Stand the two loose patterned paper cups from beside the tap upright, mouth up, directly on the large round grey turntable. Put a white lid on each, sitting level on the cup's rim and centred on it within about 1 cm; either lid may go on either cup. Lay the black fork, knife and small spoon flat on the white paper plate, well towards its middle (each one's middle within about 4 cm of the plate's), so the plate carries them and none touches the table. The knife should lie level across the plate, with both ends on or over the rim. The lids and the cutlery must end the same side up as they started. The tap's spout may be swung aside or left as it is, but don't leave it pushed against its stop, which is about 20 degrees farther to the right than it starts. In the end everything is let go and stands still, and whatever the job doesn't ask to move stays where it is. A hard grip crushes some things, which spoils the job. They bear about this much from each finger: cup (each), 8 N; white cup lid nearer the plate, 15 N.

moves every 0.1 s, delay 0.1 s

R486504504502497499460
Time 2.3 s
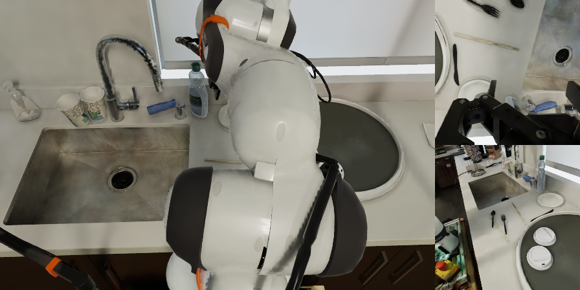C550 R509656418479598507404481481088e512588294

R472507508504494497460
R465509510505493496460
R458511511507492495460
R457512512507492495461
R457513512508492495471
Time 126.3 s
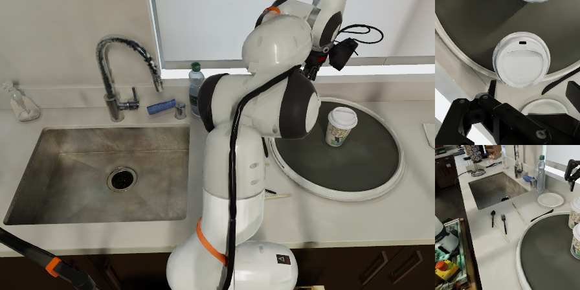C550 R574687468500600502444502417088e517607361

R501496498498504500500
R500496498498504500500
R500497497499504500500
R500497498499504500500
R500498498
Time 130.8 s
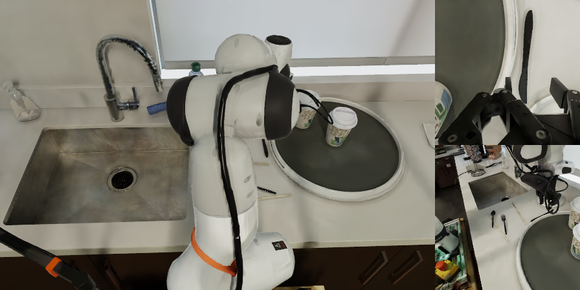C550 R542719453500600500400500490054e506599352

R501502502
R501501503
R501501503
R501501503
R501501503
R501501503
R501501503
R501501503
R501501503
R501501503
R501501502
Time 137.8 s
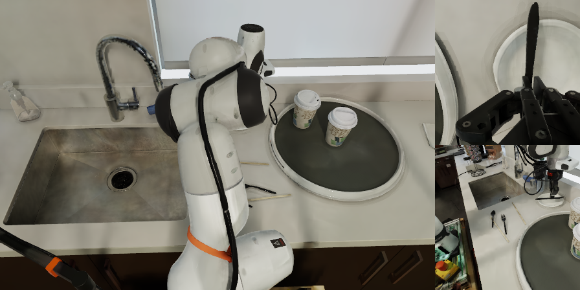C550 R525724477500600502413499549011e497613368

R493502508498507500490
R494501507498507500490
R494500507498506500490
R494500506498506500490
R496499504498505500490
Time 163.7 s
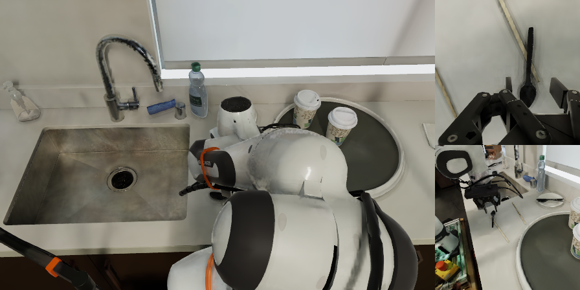C550 R511719388501600500468500405053e526592287

R498500499
hold
hold
hold
hold
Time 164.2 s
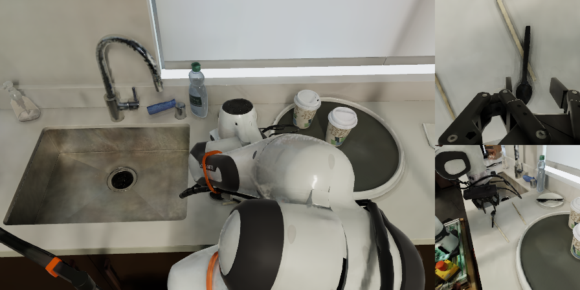C550 R510719386500600500469500405053e527593285

hold
hold
hold
R503515501500502500467
R505530500500504500467
R504529501500504500470
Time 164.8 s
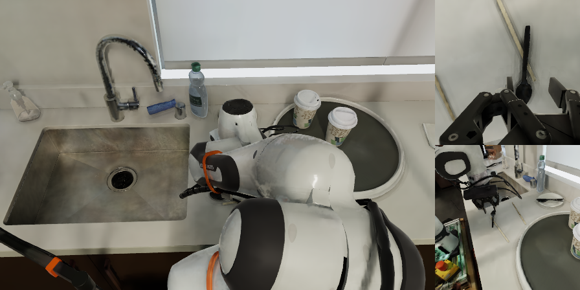C550 R510720386499600500469500405046e527593286

R503530500499503499479
R502527502500502499489
R501522503
R500518502
R499512502
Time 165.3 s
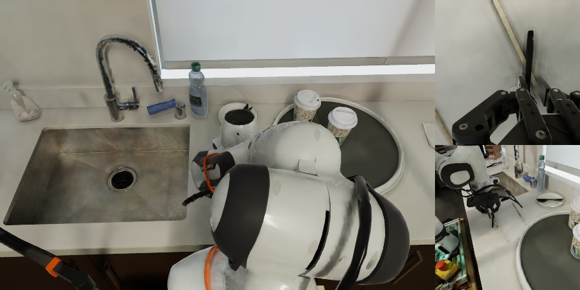C550 R512728386499600499467499406020e525590294

R499508502
R498505502501501500479
R498504502501501500479
R498503503501501500481
R499503503501502500491
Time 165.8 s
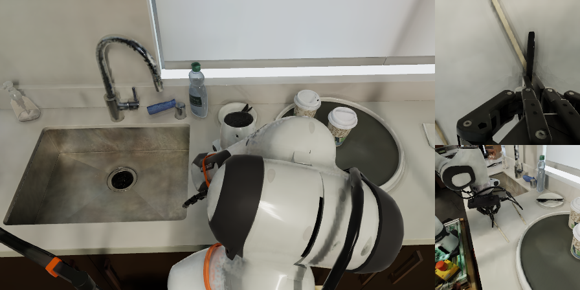C550 R512730386500600499467499405008e524590297

R499503502501502500493
R499503501501502500493
R499503500500501500493
R500503499
R500503498
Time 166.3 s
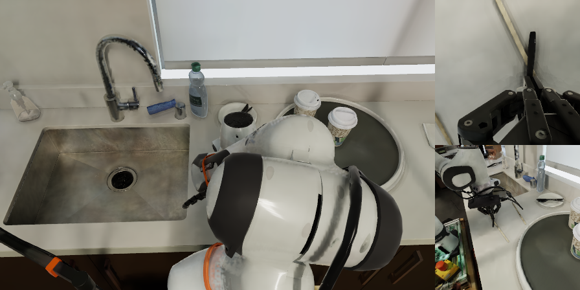C550 R511730387500600500466500406006e524590297

R500503498
R500503498
R500503498
R500503498
R500501498
R500498498
R500483498500502500493
R500467498500503500493
R500467498500511500493
R499469500500518500493
R500477500500524500493
R500483498499527500493
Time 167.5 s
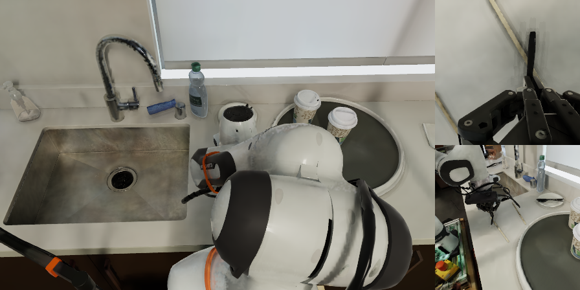C550 R511725388500600501456500410006e525591292

R501487498499528500493e496502487
R502489498499528500493e496502489
R502489501499528500493
R502488504499528500493
R502488519499526500493
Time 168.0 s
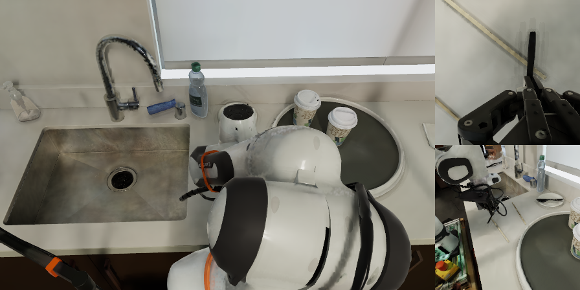C550 R511723388499600501429500430006e524591291

R503489533498524499493
R504492541498521499493
R504495549497520498493
R502498553497519498493
R500499553497518498493
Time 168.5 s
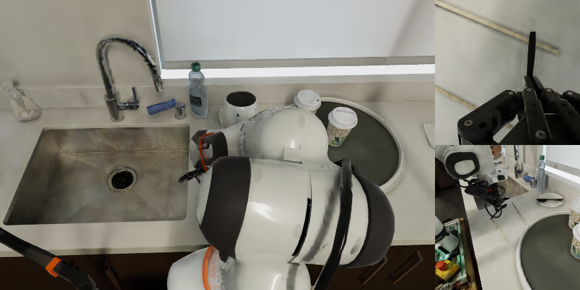C550 R512721398499600502412500453006e521589299

R499499554498518499493
R499499555498519499493
R498498553498519499493
R498498554498519499493
R497498555498519500493
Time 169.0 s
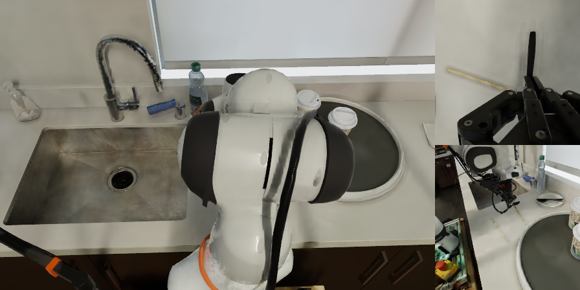C550 R513721416500600502403500475006e514588317

R496497552498518500493
R496497553498518500493
R496497552497519500493
R495496550497518501493
R494496551496519501493
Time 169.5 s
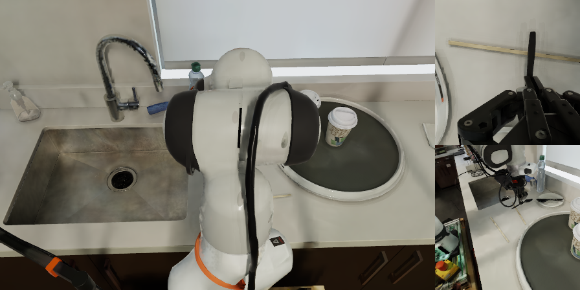C550 R514721434501600503400501498006e507591333

R494495552496519502493
R493495550497518502493
R493495551497519502493
R493496552497519502493
R494496550497519502493
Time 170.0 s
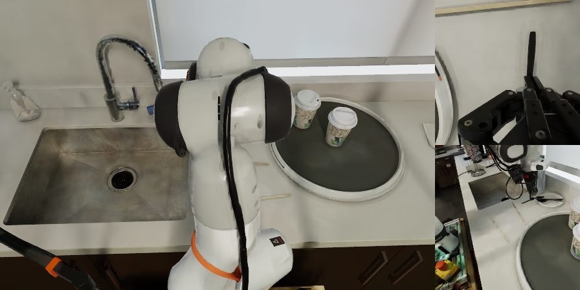C550 R514721451502600503402501522006e502596346

R495495551497519503493
R496495550497518503493
R496495547497517503493
R495495538497513503493
R494500531497511503493
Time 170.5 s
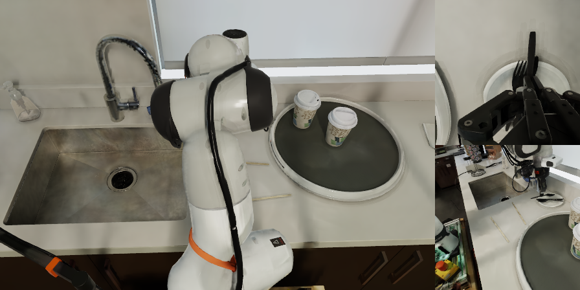C550 R515721468503600503409502542006e498604358

R494502525497509504493
R494504520497508504493
R494503517497507504493
R493501514497505504493
R492499513498505504493
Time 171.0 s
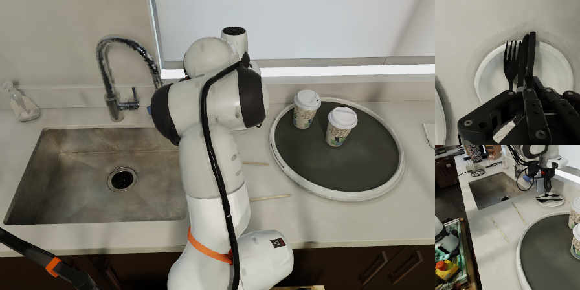C550 R516724475504600502414502551006e496610365

R491498512498504505493
R491498511498504505493
R491498511498504505493
R491496508498503505493
R491495506497503505493
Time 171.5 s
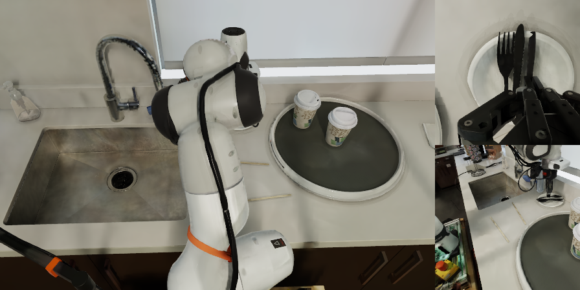C550 R516727479504600502416502555006e495614368

R491493504497502505493
R491492503498502505493
R491492502498501505493
R491492501498501505493
R492493501498501504493
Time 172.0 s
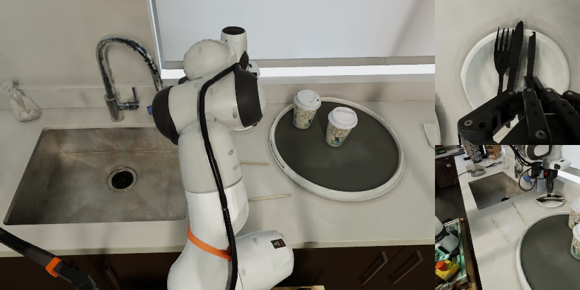C550 R515727480503600501417502556006e495615369

R495495501499500503493
R497497500
hold
hold
hold
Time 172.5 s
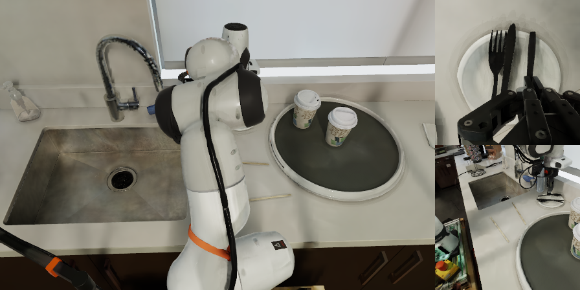C550 R513725480500600500418500557006e497615370

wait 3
R501505497
R503510496
R503511496
R502511496
R502508498501499500514
R501505500501499500508
R501503501502499500508
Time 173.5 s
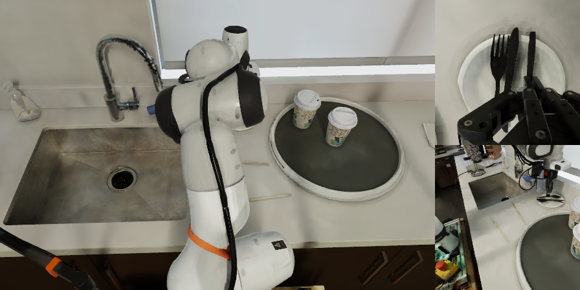C550 R514727479500600498418501557011e496615370

R501503501
R501503501
R501503500
R501502500
hold
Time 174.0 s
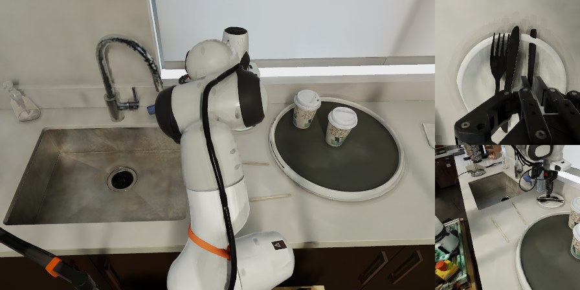C550 R514728479500600499417500556014e496616370

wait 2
R499498499
R499498499
R499498499
R499493499
R500488499
R500477499
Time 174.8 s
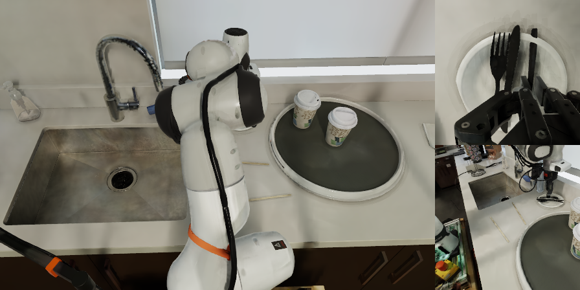C550 R514728479500600500417500556014e497615370

R500468498
R506450496498500500540
R513434493498500499540
R521422493497500498540
R525415493497501498540
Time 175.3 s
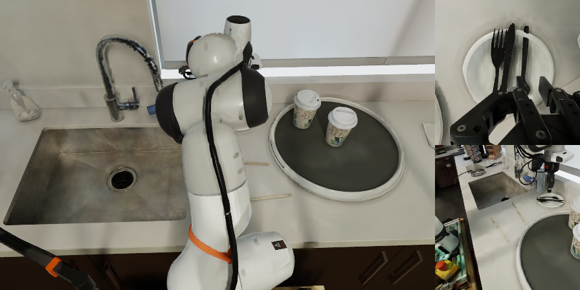C550 R514715480498600502417497556030e498611366

R520438494497501498540
R514464495497501498540
R509488496497500497536
R506501498496500496527
R505504498496500496519
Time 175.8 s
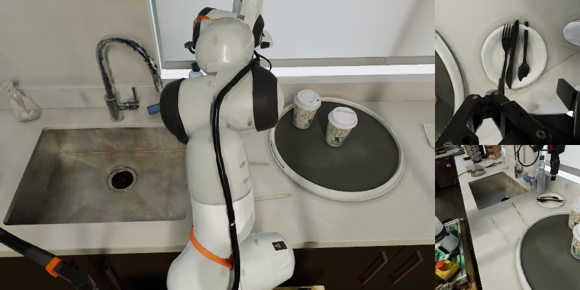C550 R519696479497600503418496556073e501605360

R505503499497500496510
R504502501498500497500
R503500503499500497500
R502498503
R502498503
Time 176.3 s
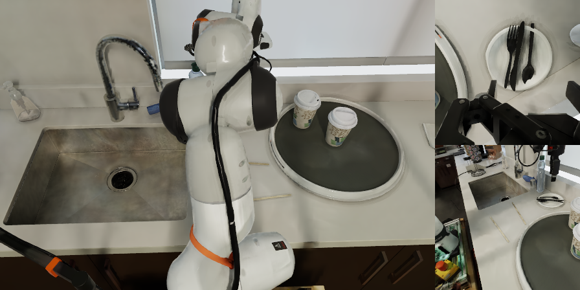C550 R520697478499600500417499555088e501606361

R501498502
hold
hold
hold
hold
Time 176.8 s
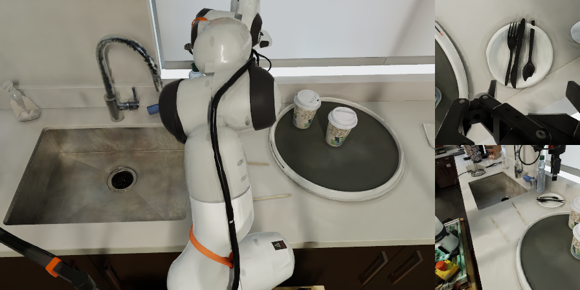C550 R520697479500600500417500556088e500607362

hold
hold
hold
hold
hold
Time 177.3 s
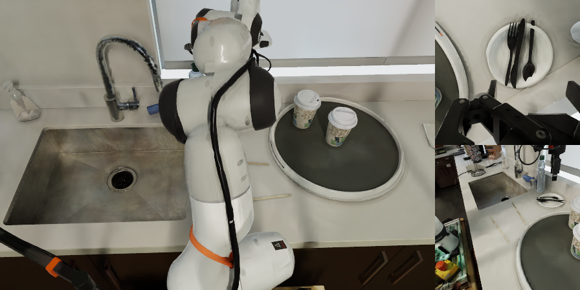C550 R520697479500600500417500556088e500607362

hold
hold
hold
hold
hold
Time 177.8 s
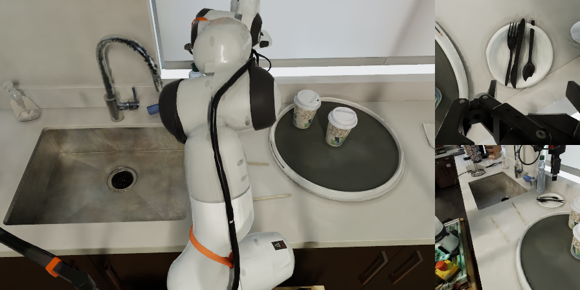C550 R520697479500600500417500556088e500607362

hold
hold
hold
hold
hold
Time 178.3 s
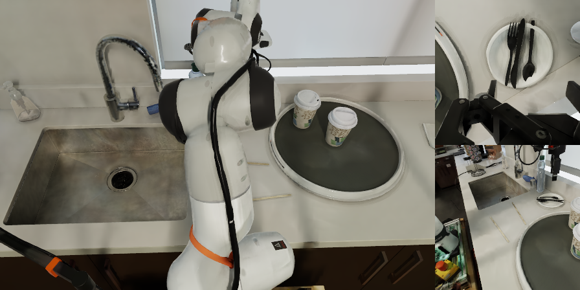C550 R520697479500600500417500556088e500607362

done
